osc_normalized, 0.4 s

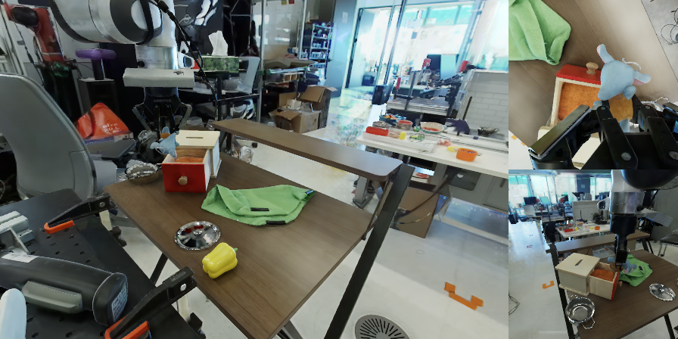R 540 260 160, 1 2 -100, -86 51 0, 30. Camera 244 -341 372, 66 63 -41, 70 -71 3

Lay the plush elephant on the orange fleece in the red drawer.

[0.184, 0.080, -0.040, -0.001, -0.006, 0.157, 1.00]
